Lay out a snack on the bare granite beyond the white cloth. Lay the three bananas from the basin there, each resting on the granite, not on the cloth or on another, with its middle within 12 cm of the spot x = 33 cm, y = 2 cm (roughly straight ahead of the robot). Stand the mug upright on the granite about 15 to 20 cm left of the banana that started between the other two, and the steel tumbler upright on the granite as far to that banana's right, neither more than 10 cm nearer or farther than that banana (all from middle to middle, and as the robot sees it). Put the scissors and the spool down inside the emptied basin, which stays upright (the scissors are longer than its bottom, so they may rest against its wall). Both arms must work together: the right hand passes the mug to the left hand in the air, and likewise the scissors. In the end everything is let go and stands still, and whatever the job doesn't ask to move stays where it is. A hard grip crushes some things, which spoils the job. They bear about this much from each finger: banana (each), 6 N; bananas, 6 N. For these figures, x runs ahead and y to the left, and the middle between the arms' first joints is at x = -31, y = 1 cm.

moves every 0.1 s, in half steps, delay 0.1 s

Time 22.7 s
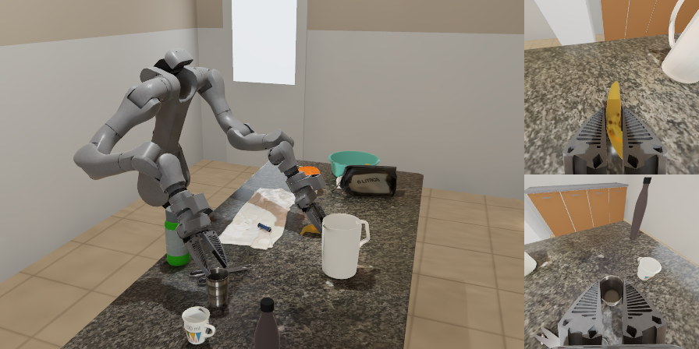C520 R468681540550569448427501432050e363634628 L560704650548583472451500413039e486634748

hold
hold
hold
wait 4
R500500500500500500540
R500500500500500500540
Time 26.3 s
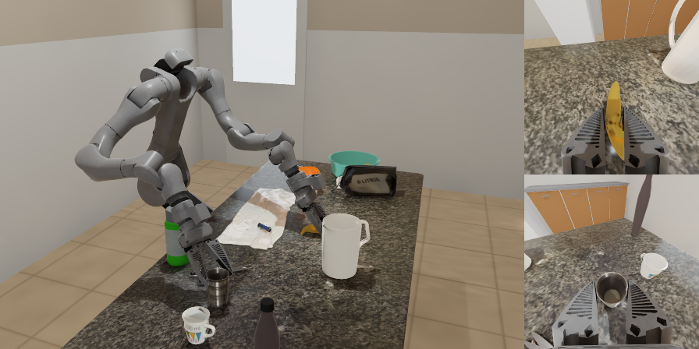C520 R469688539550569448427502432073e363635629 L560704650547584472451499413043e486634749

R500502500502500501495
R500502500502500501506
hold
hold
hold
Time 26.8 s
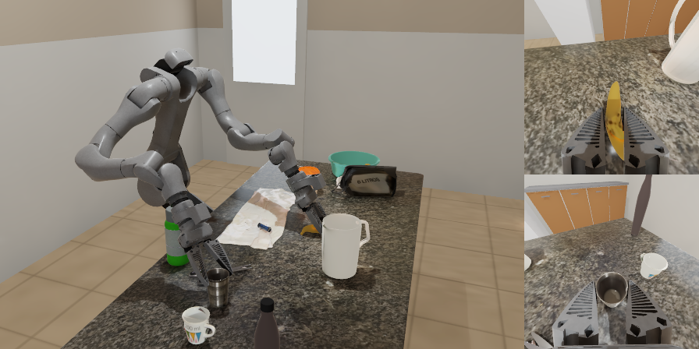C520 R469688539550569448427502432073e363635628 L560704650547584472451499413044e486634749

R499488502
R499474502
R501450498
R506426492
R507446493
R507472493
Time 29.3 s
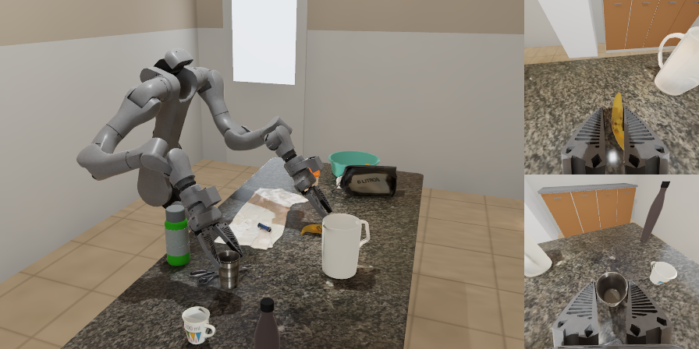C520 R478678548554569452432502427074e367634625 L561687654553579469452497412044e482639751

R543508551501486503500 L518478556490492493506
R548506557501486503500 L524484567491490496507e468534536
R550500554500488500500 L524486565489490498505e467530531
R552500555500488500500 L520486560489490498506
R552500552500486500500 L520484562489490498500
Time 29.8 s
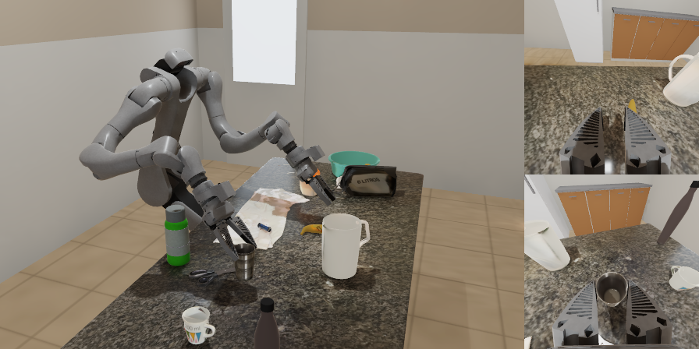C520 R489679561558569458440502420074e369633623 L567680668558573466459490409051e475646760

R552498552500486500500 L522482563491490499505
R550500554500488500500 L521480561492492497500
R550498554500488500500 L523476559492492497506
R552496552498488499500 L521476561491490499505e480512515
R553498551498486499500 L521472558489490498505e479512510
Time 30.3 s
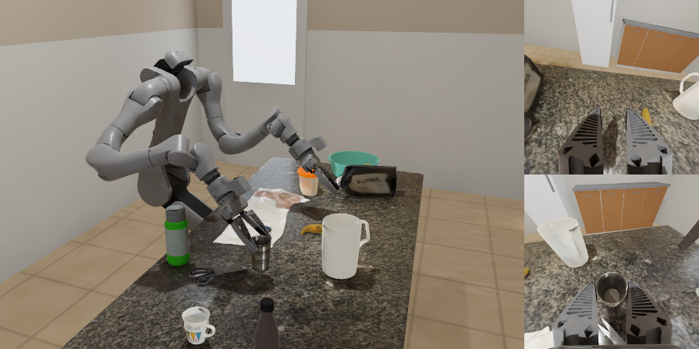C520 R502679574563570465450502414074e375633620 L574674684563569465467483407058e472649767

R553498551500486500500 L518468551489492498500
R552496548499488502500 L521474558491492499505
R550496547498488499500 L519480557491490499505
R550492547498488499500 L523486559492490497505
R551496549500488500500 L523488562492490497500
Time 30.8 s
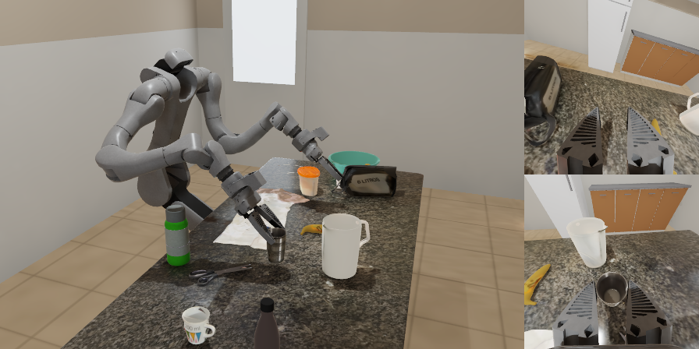C520 R515679588566570472460502408074e383633617 L580668699567565465475476406063e468651771

R554494549498488499500 L524488565491488499505
R552496548498488499500 L523488562491488499500
R550496547498488499500 L523490562491490499505
R550496547499488502500 L524490565492488497500e492504536
R551498549499488502500e551502496 L523490566492488497500
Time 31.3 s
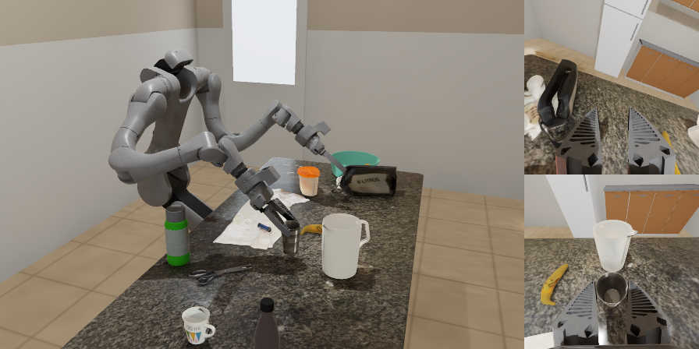C520 R527679601569569480470502405074e393634616 L586665715571562467483469407069e466653777

R553494551498488499500e549502499 L525494570494486498500
R554492549499488497500 L523494566494488501500
R554494552501488498500 L522492563494488501500
R552498552500486500500 L522494563496488502505
R553498553500486500500 L522496563497488505505e513492521
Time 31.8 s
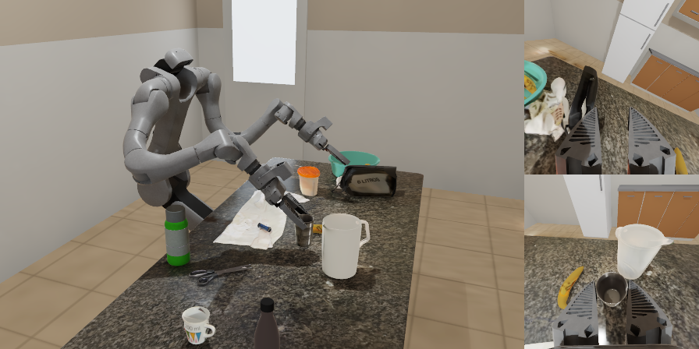C520 R540678614571569487480502402074e405635617 L592663733575560472494464407070e465653782

R548508550500488500500 L522496563497488505500e514492526
R547516549500488500500 L525494573496486502500
R531530536499492502500 L523496569497486501500
R519536522 L521498568496486502500
R508536513 L523498569496486502500
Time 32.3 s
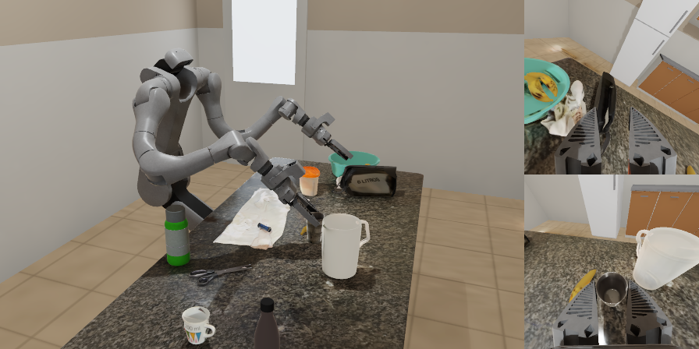C520 R550682624572569493489501401074e414637620 L598662749576561478505460408072e468651787

R502530508 L523498566496486502500e509488540
R498526506 L520498567496486502500e506486548
R495528507 L519504578499486502500
R497520505500498500527 L520504574499486502500
R494514505502498501527 L520504570498486503500
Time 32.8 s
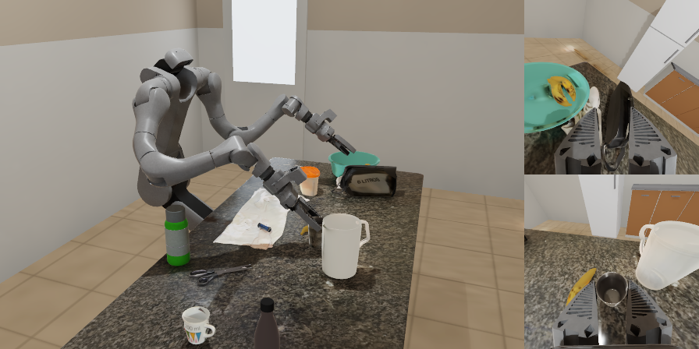C520 R552686625572569493489502401079e414638621 L603662766577562484516458411072e469649794

R492514504501498503516 L522502571498486503500e508484534
R492512504 L521500568498486503500e507484539
R493512503 L521514572502484504500
R493512503 L520522570502482504500
R482494505 L522530563504482505500
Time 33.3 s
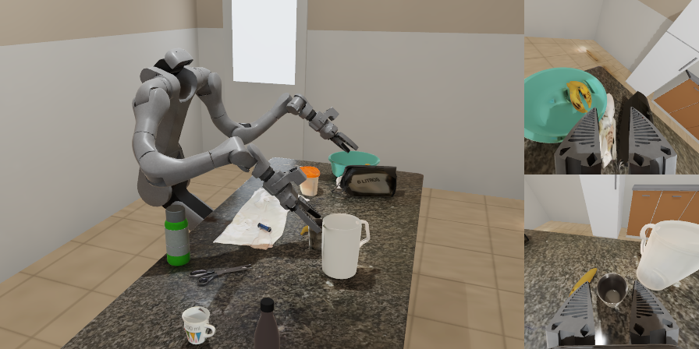C520 R552687625573568494490502401099e413638621 L608664783576564493528457414072e472646800

R472476505 L521536561507482507500
R468458500 L522540554510482510500
R466456501 L522542554514482512500
R464456502 L521544551516482516500
R464456502 L522546549518480517500e553480458
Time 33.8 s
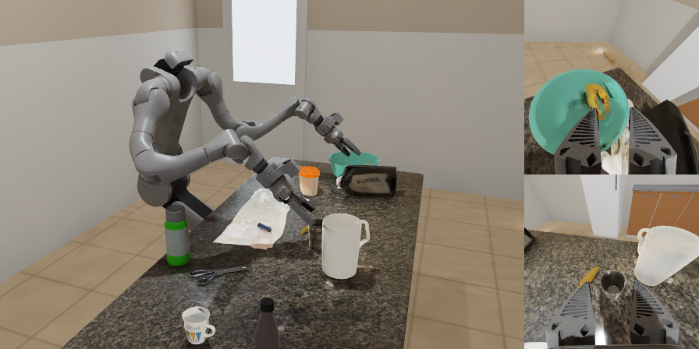C520 R545679627572569494490502401099e410636619 L614675798570571511545469416072e477643799

R478474500 L515524520509490508500
R481478499e487478479 L515522506509492508500
R478472500e485472473 L513530523515488513500e540480462
R481470496 L516528526514486512500e541478458
R491478496 L513514499504494505500
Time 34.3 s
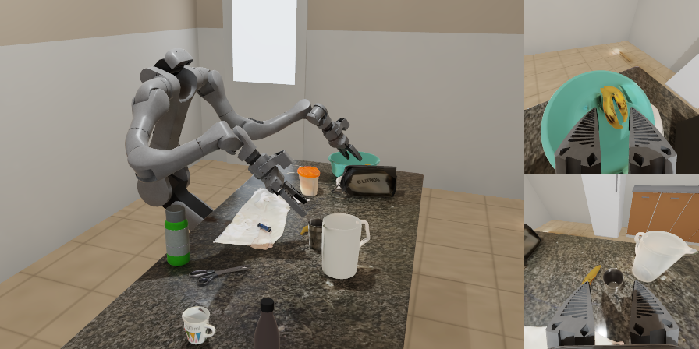C520 R538672628572570495490502400099e407633615 L617684807559576529558486420072e486638792

R498490496 L510512500504494505500
R501496498e496484488 L508514513508494506500
R502494497e496482485 L508512513508494506500e523486467
R501494498 L507508515507494505500e519490462
R502494501 L508510488502498504500
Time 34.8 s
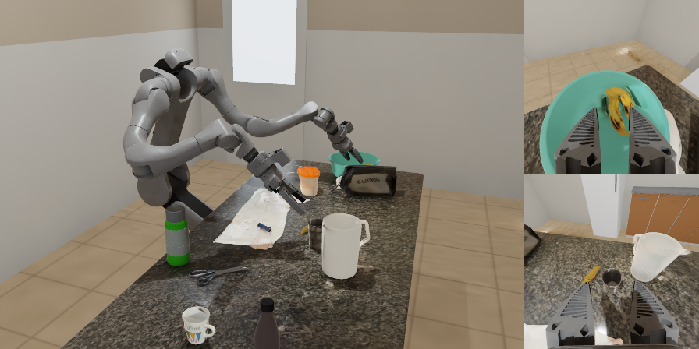C520 R537670627572569494490502401099e405630612 L619688810553576537563494422072e492635787

R502496501 L506508495503496502500
L505506503505496503500
Re497482486 L504508505505496503500e514490473
Re496480485 L505506511506496502500e513490467
L506504487
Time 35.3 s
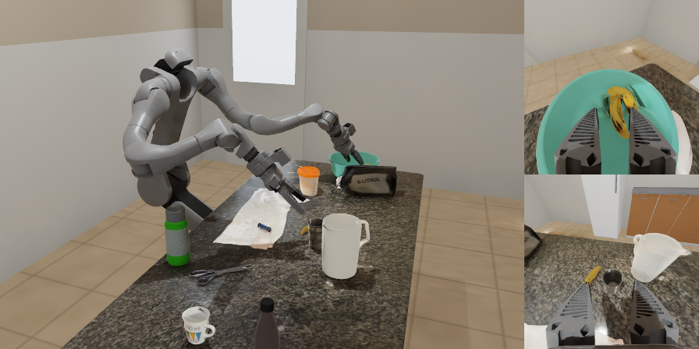C520 R538670627572569494490502401099e405629611 L620690812549576542565499424072e495632782

L504500491
R501504503
R501502503
hold
hold
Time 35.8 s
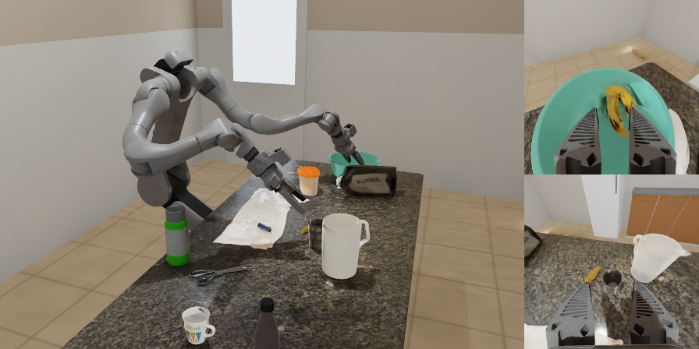C520 R538670627572569494490502400099e405628611 L621691810549577542565499424072e496632780

hold
hold
hold
L509520508500500500471
L518538517500500500471
L514526519500498500486
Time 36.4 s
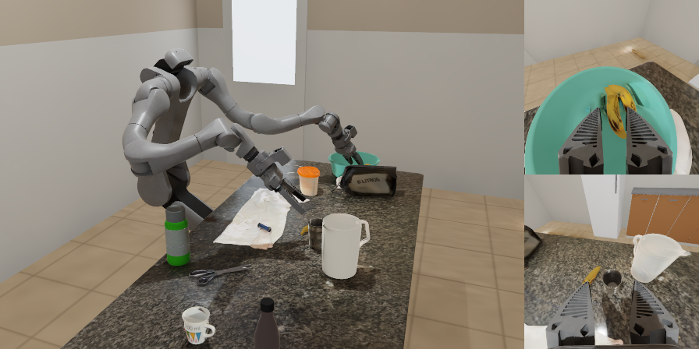C520 R538670627572569494490502401099e405627610 L622694811549577541565499424049e496631781

L514518519
L516522516e516480501
L511516515e512486496
L512512503
L512512503
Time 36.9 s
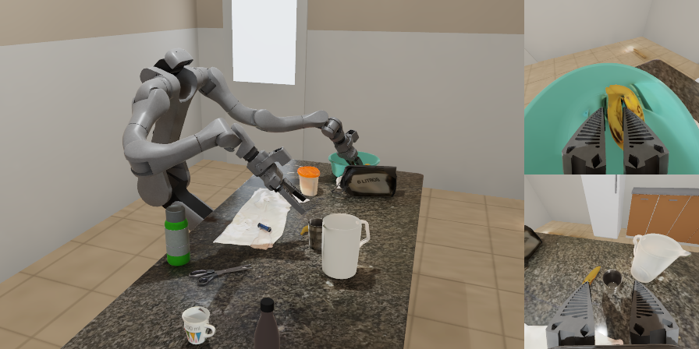C520 R538670627572569494490502401099e405627610 L625700814549577542566499425042e499627783

L509508511
L509506511
L508506510
L506504509
L506502509
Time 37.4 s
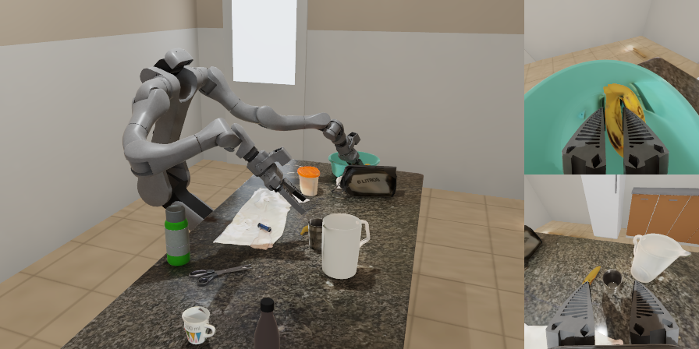C520 R538670627572569494490502401099e405627610 L627703815549577541566499425042e501624784

L508504510
L504502508
L504500508
L504502508
L503500507502500501489
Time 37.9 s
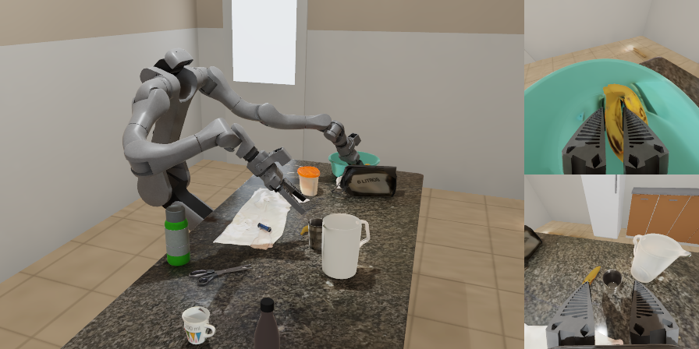C520 R538670627572569494490502401099e405627610 L628704816549577541566499425042e503621786

L501498506502500501489
L501498503500500500493
L499498504
L499500504
hold
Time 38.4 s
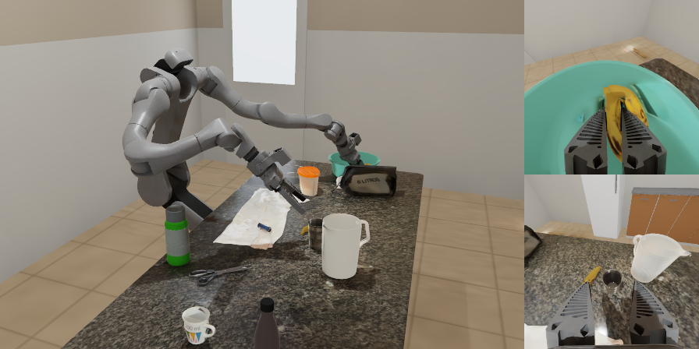C520 R538670627572569494490502401099e405627610 L628704817549577542566499425032e504620786

hold
hold
hold
hold
L492498502
L483496503
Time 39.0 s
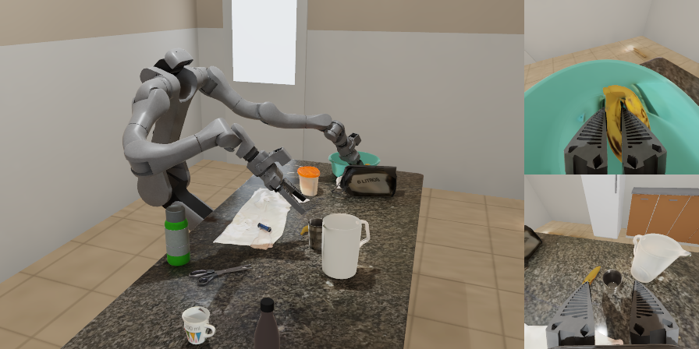C520 R538670627572569494490502401099e405627610 L628704817549576542566499425032e503621786

L467500502
L457500502
L456474501
L458448501
L476432493487504491500
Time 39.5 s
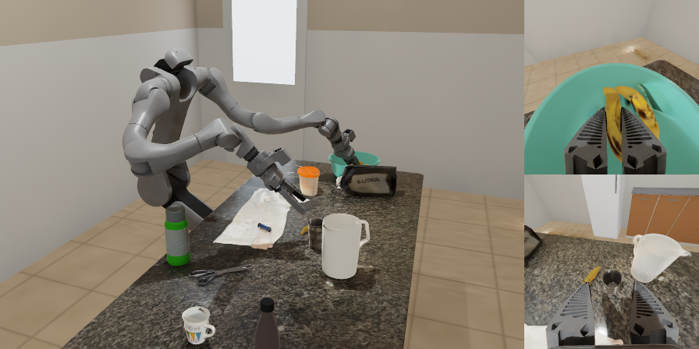C520 R538670627572569494490502401099e405627610 L621698819549576542566499425032e495632783

L487432487475506483500
L492444487473506479500e470530487
L497454483471506478500e472526491
L497460479470508480500
L500460483471508478500
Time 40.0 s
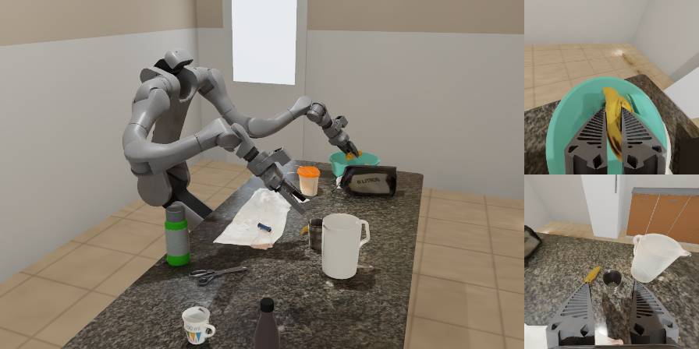C520 R538670627572569494490502401099e405627610 L619682816563574523560472425032e488639781

L501460484471506478500
L500462483473506479500
L501460481473506479500
L501460481470506480500
L501460481470508480500e476514527
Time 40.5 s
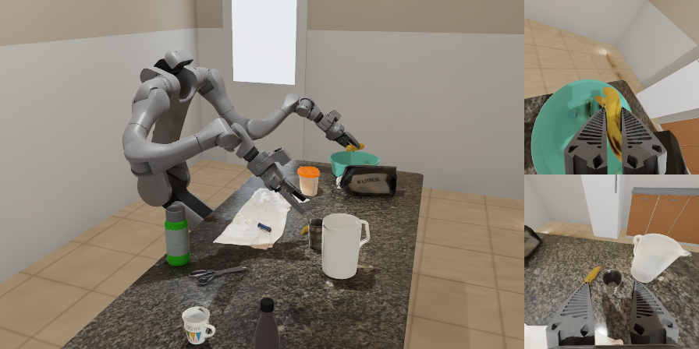C520 R538670627572569494490502401099e405627610 L619671813578563501548442434032e483643783

L504456481471508478500e473514532
L495488507485502490500
L497500505
hold
hold
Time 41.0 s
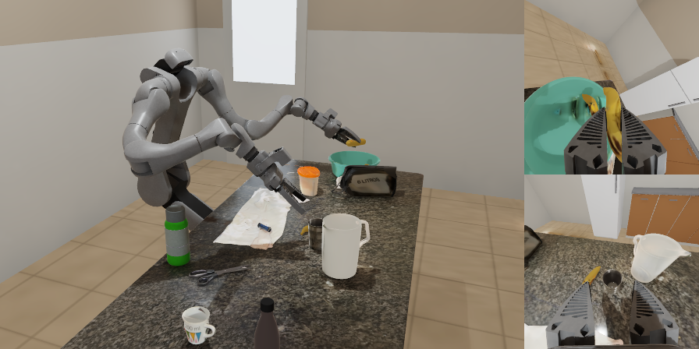C520 R538670627572569494490502401099e405627610 L620664811584553489538428442032e479645787

hold
L497498479497500498500
L495496458493502495500
L491496438490504493500e468522483
L489494432490504490500e459526489
L484502435492504494500
Re495484489 L482500434492506494500
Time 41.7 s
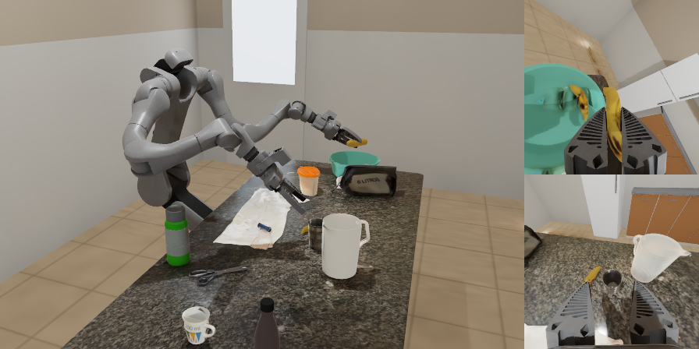C520 R538670627572569494490502401099e405627610 L618661798587547483531422446032e474648783

Re495482487 L485494427492508494500e468516493
R502494497 L483494425493510495500e466516503
L480506440496508499500
R498502503 L481504436496510499500
L481500429497512498500e473510511
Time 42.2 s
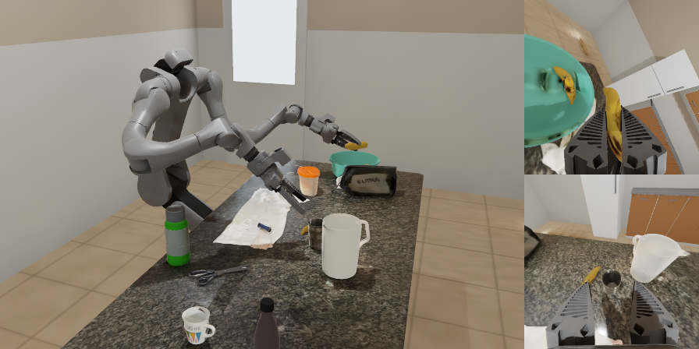C520 R538670627572569494490502401099e404625609 L614660781587542474524418449032e468652781

L478502427498514499500e470510523
Re498484489 L475512444501512503500
Re498482489 L478508444502512501500
R484494474497508498500 L479504432500516500500e483504522
R461502458498516499500 L476504428498516499500e481504531
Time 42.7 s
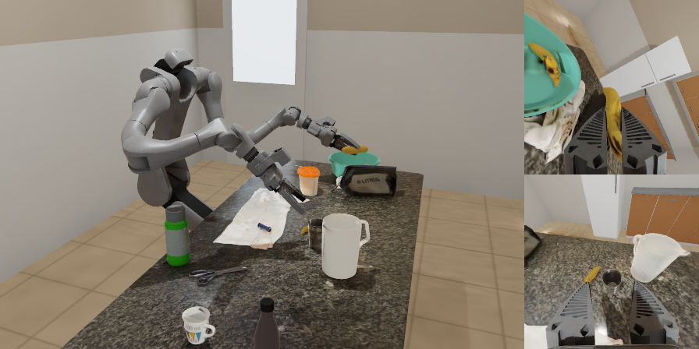C520 R537669627572569493489502401099e402623607 L609659763583540462516417447032e464653782

R447510447498518499500 L477514445502512501500
R444514447498518499500 L477508441502514501500
R443518449498518499500 L477502434500516500500
R442520451500518500500e438490506 L477506431502516501500e493498524
R439522451499518502500e443510517 L475508430502514501500e493498532
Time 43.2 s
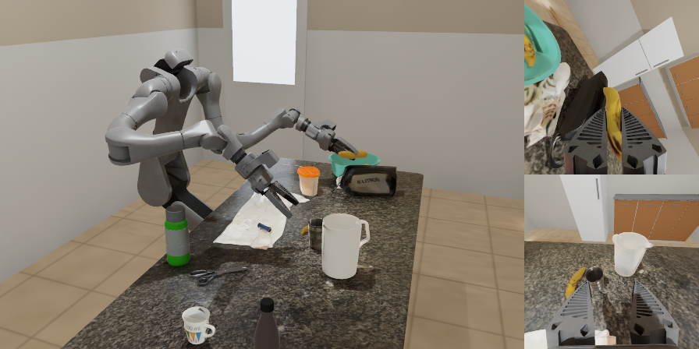C520 R527667613573565481474501403099e388616605 L603659745577540451509417445032e462654785

R433536459501518503500 L477518448504512501500
R438532460501518503500 L476516443504512501500
R441528459502518501500 L475512437504514501500
R444522457500518500500e453530533 L474514436507514500500e501496516
R443524459500518500500e455530534 L475518437507514500500e503496521
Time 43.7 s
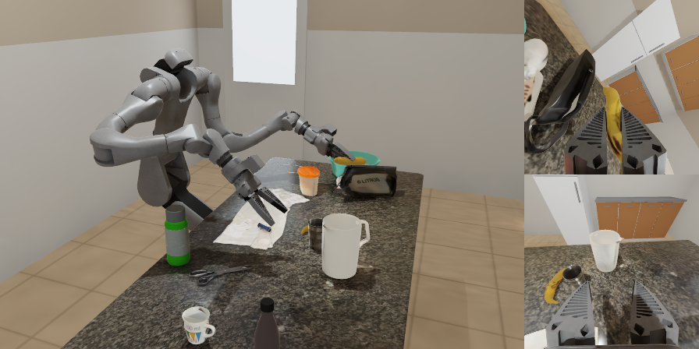C520 R514669599570564468458500409099e375619610 L597662728570542443502418442032e461654788

R446518458500516500500 L476518447507512500500
R447516457503516499500 L475518444507512500500
R450516456502516501500 L475520441510512500500
R451516454502516501500 L474520439511512498500
R455512452500516500500 L473522440511512498500e508496510
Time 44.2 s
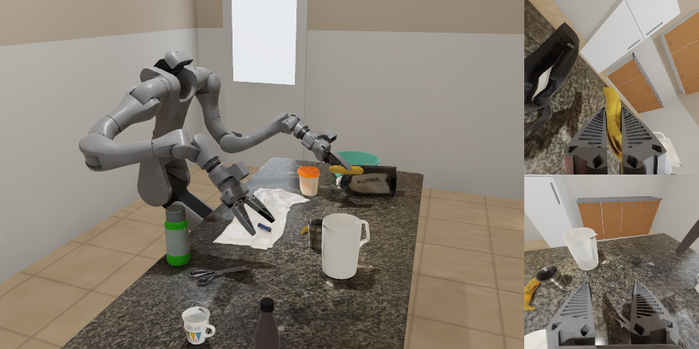C520 R501671586565563458445501417099e366624617 L590667713564546438494423436032e462653789

R455512450500516500500e469494513 L473522440510512500500e509494511
R456510448503516499500e473488508 L476528450510510500500
R457512449503516499500 L476532450511510498500
R459514450503516499500 L477528448514512497500
R461508447503516499500 L477530445517512497500
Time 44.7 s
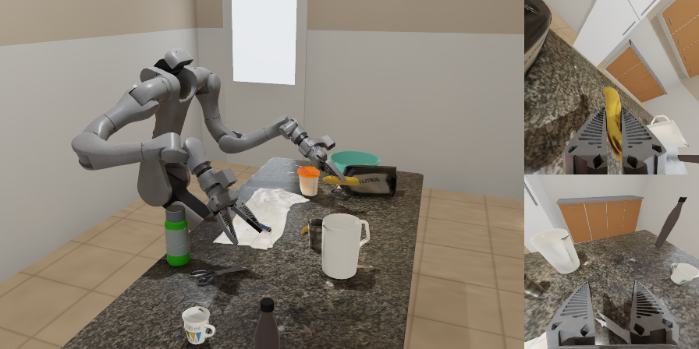C520 R489673572558563449433501425099e359624621 L583673697557551436486429431032e465652789

R462506445502516501505 L478528446521512495500
R463508448502514501505e491486496 L478528446523512494500
R464508446503514502500e492482494 L480528448530514491500
R466510447504514501500 L480526448531514490500
R468508444504514501500 L483522454532514488500
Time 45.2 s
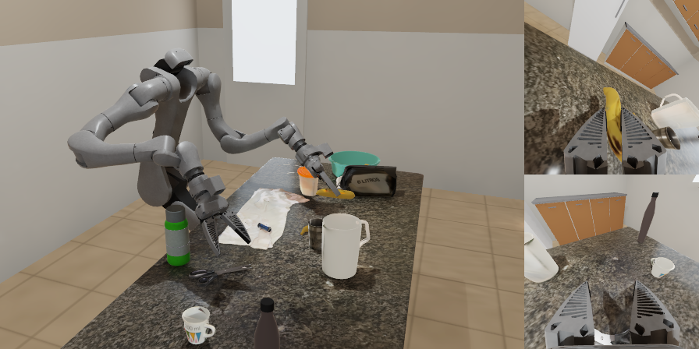C520 R479674557550565443424502436103e357623622 L575682682552562441473447420032e471650784

R470510445504512501500 L487520459535514488500e543478469
R471508444503512502500 L490518462535512488500
R471506444505512503500e506476480 L494516467535510488500
R475502441503512502500e508470474 L490522464535512488500
R476506440503512502500 L490526462533512487500
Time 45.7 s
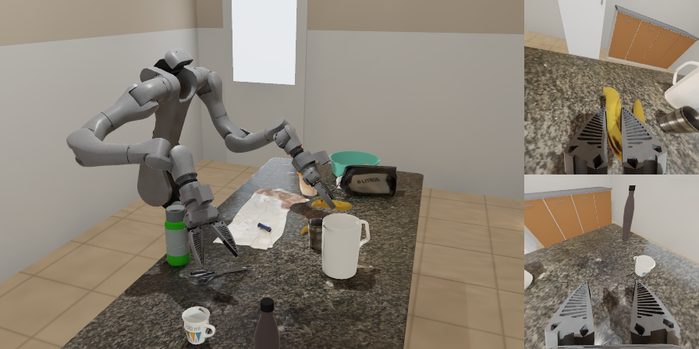C520 R469677542541568440416502446103e357621620 L570689671553573457459477412032e480645775

R475508441505512503500 L494538469530510489500
R477502441505512503500 L495546475524508490500
R480500440504510501500 L500542486515504493500
R480498438504510501500e517470475 L503536492507500497500e492502483
R481500443503510502500e518466474 L507526500e488506489
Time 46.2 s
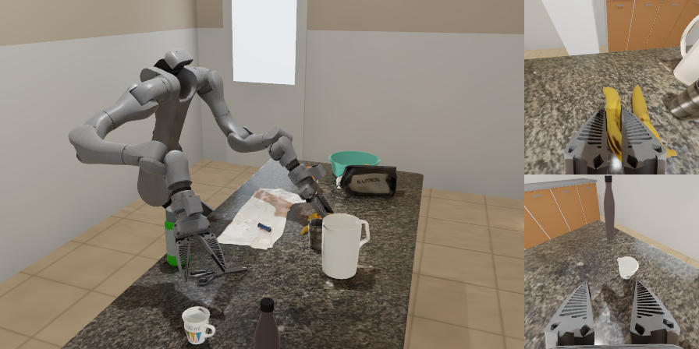C520 R460679527532572439410502456103e360617616 L568700665556577468451499413032e484641766

R484500453501510503500 L496520495
R489502463502508501500 L499514497
R499502480 L501508498
R503500485502502501500 L503504502498500499515
R502504487 L503500502498500499515
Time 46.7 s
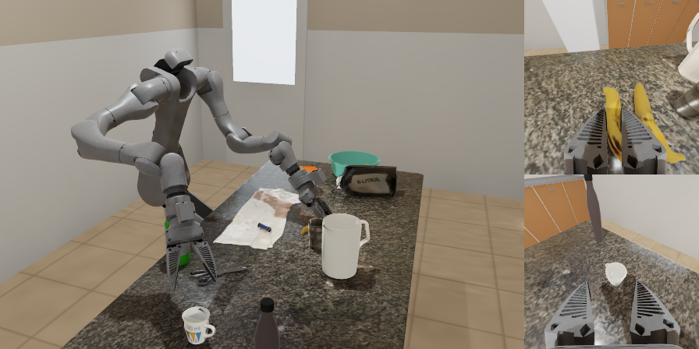C520 R455679517527574438407502463103e363613612 L568704664556577468452499413035e483642765

R501502484502502501500 L502500504501500498510e490506493
R501504488 Le490506490
R504500491 L493502495
R503502492500500500500
R504500491
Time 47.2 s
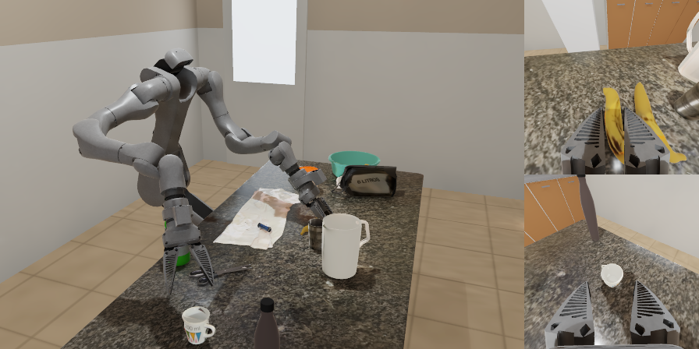C520 R453680513525575439407502465103e365611611 L568704665556577468451499413046e482643765

R506502492502502501500
R504502491
R506498495
R507498500
R509498501
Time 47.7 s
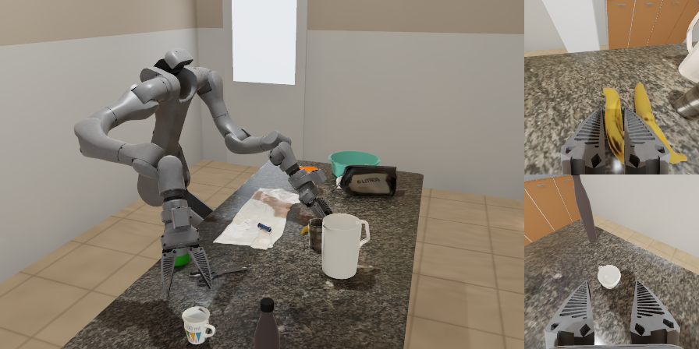C520 R452681511523576439406502466103e366611610 L568704665556577468451499413046e482643765

R509498501
R509498501
R509498501
R509500501
R506500502
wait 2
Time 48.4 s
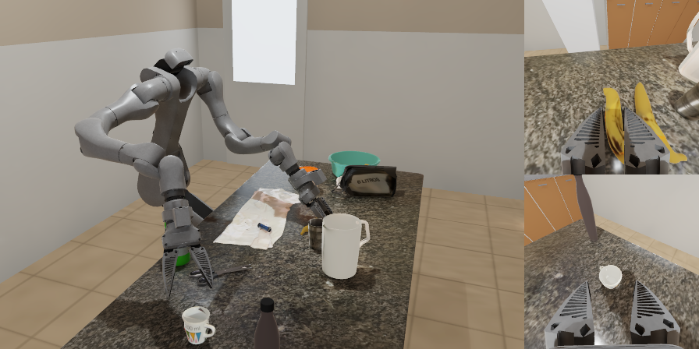C520 R453680512524576439406501465103e367610610 L568704665556577468451499413046e482643764

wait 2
R505512489 L498470503
R509526480 L494440505
R512524472 L490430500
R513520470 L495434514495498497500
R514522469e527510492 L504434527492496494500e472518505
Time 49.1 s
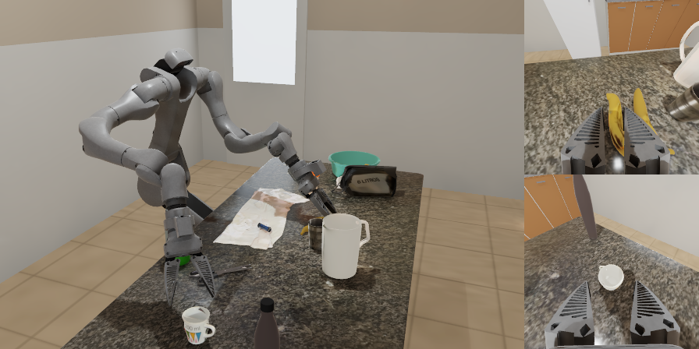C520 R454686509524576439406501465103e370610608 L568693667557576469452499412046e480644764

R513518470e528520495 L503450531492496497500
R519512469 L505462535491494499506
R517520468 L513466548489492498506
R515512467 L519472557489490498507
R517500468e534536504 L521476561490490500505
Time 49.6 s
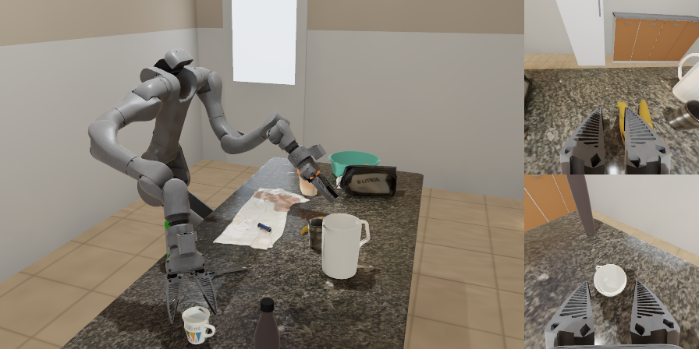C520 R456696503523576440406500465103e376612607 L571681677561571466458493410051e475647767

R514496480498502496495e525544510 L520472560492492502506
R509506504502502497495 L521468558493492500500
R503498499501500498491 L520466555491490499505
R499498497500500500491 L520464552490490500500e496504517
R499498497500500500491e509520508 L520472552490492500506
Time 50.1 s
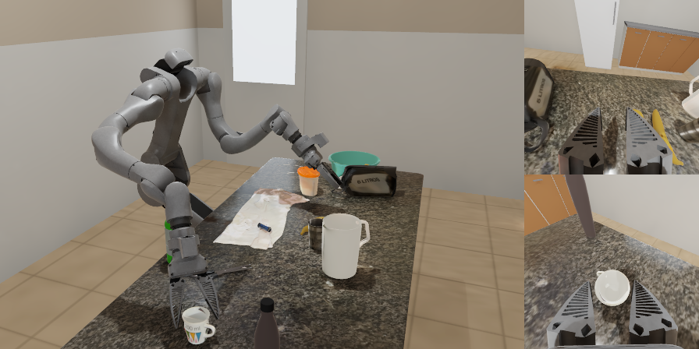C520 R458696500524575439406502466093e380617607 L577673693564569466467485407057e472650772

R498498499500500500491e510524510 L526478561491490499505
R501504506501500498491 L525482563490490500506
R498500499500500500491 L524484560490490500500
R497498498499500502491 L528486565491488499505
R498500499499500502495 L525486563490488500500
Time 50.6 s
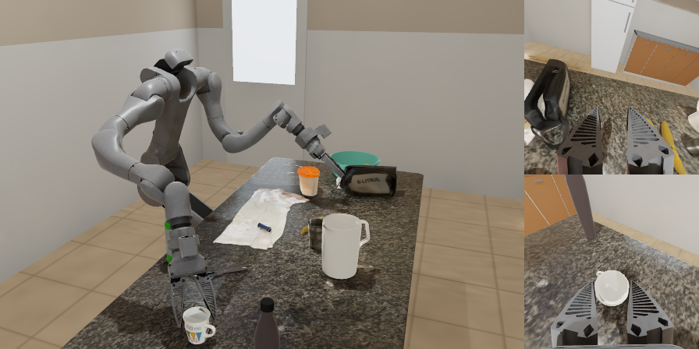C520 R458696500524575439406502466079e381619608 L584668709568566467476477406064e471650778

R500500500500500500495e510518507 L526486564490488500505
R500500500500500500495e510516507 L526486561490488500500
R502502501501500498506 L527486560490488500505
L527488560491486499500e502496533
L528488558493486500500e504494537
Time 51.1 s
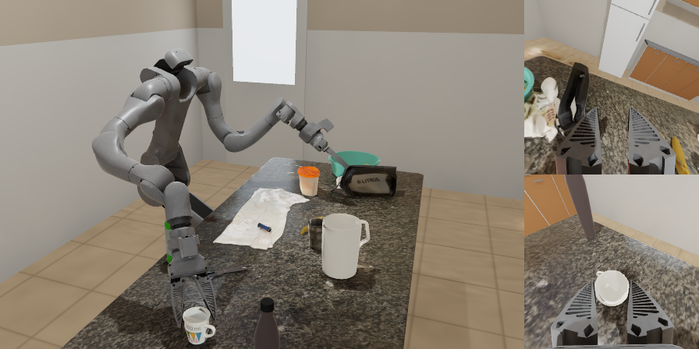C520 R458696500524575439406502465079e382621609 L591664725571563469487469406069e470651782

L530494569494484501500
L531492567492484502500
L531490565492484502500
R500480500 L532490563493482500505e507492524
R500462500e504498498 L533490561493482500505e510490528
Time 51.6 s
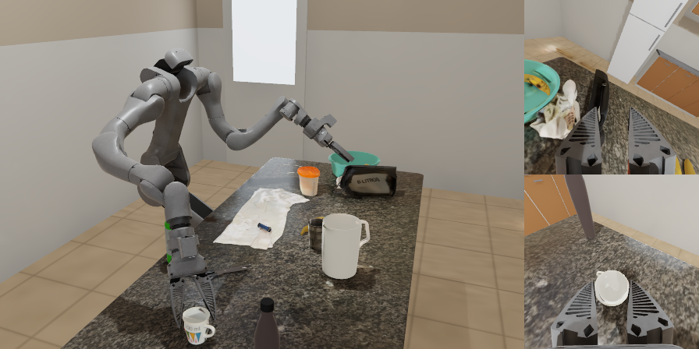C520 R458695499524575439406502466079e382621609 L598663742574562475500463407070e470650787

R499442502e503492495 L529498564495482504500
R499436504 L525498559497484505500
R501448506 L520492538496488502500
R501478503 L525494541496488502500
R501496503 L530498555495484504500
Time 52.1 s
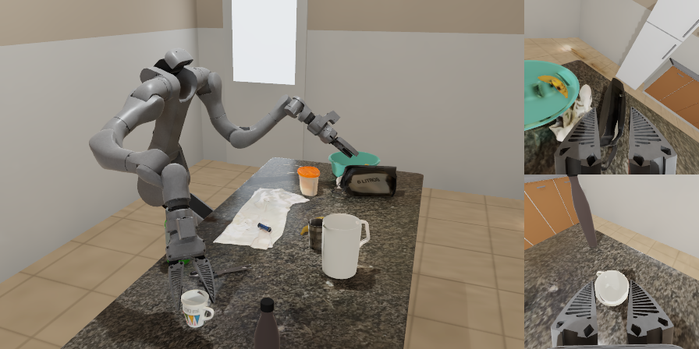C520 R458682499524575439406502466079e382619608 L605662756576563484514460409073e473648790

L533496566497480505500e526492462
L531496557495480504500e528490463
L532496549493482503500
L534498560496480502500
L534504564496478502500
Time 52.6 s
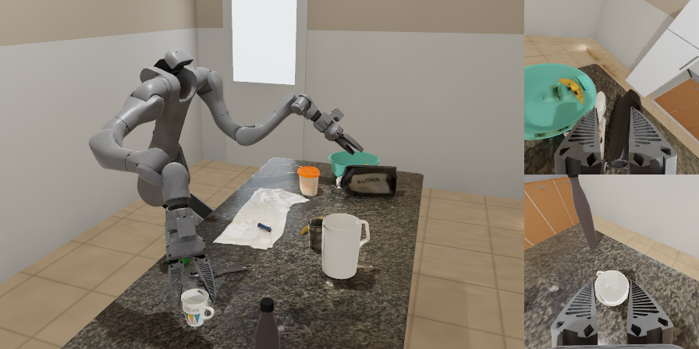C520 R458681499524575439406502466079e382618608 L612663772575566494531458415073e478646785

L531510565496478502500
L529522561496480502500
L528530558496480502500e511494488
L525538559496480502500e511496481
Re506508502 L525538541494482501500
